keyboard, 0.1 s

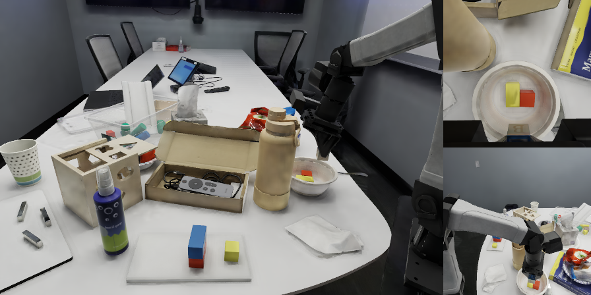R 294 337 685, -27 96 5, 15 -1 99, 25. Camera 458, 1 44 90, 100 -3 0

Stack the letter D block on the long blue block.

> a4 r20 s14 i1 l1 x7
